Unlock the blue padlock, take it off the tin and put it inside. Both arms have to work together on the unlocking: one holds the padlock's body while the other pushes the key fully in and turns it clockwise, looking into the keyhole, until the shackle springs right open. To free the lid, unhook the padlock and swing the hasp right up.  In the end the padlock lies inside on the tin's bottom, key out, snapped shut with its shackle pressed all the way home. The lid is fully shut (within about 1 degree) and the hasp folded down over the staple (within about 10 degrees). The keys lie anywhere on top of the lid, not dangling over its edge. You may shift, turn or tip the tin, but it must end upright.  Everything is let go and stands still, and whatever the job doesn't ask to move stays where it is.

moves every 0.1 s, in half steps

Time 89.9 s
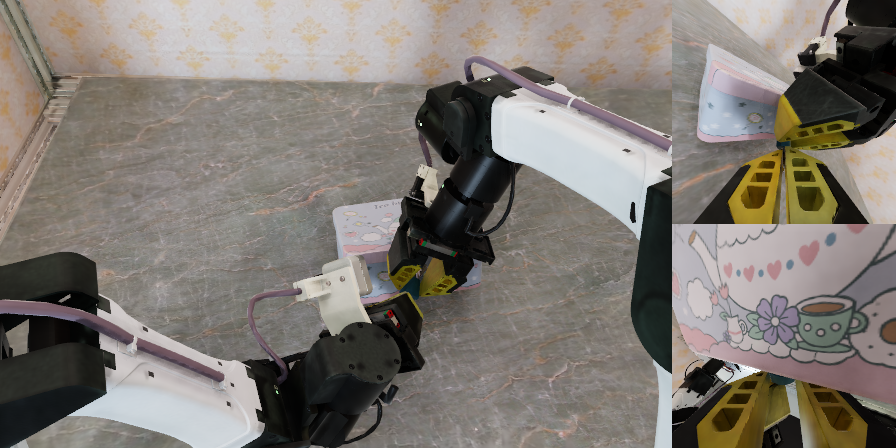C551 R521651346461589475592537489023 L520650342548528583569430483001

R499498490 L498498499488504435500
R499498490 L496498501488504435500
R499498490 L496496501488504435500
R497498490 L496496499489504451500
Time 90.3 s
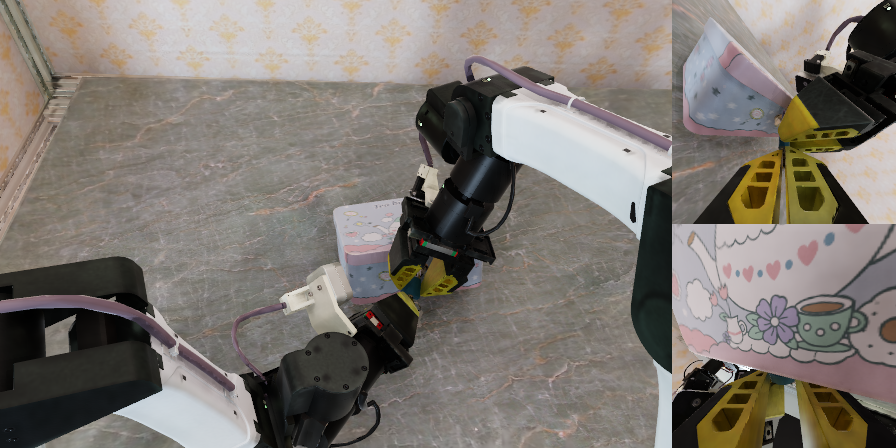C551 R521651346462589475592537489023 L520651342555517582548413486001

R497496489 L496494499492504467500
R497496489 L496494499494502479500
R497496489 L496496499495502485500
R497496489 L494496500496502487500
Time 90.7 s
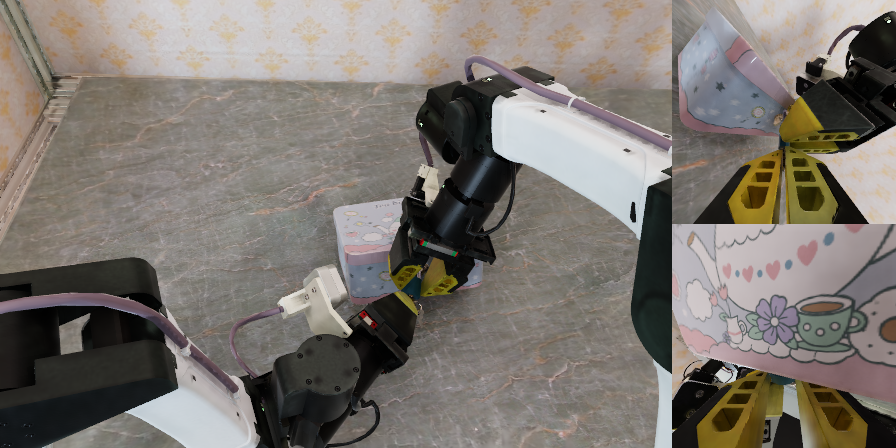C551 R521651346462589475592537489023 L520651342557515581542410487001

R497496489 L496496499496502487500
R497496489 L496496499498502488500
R497496489 L494496500498502488500
R497496489 L493496490497500490500
